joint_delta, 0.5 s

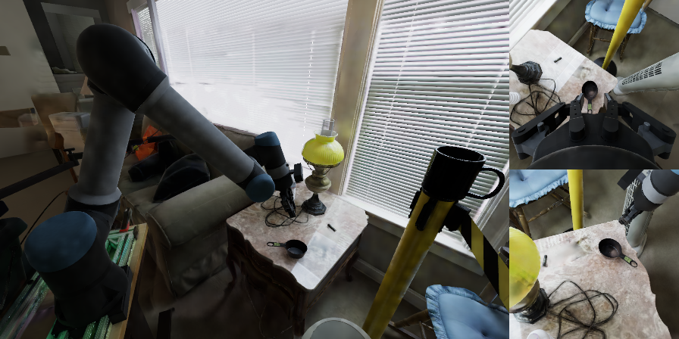R joints -184 -65 112 -156 -100 28, 624 50 252, 30 -20 -93, -55 -83 0, 42. Camera 258 -466 732, 34 82 -45, 92 -39 0

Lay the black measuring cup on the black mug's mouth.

R560647551335484582501
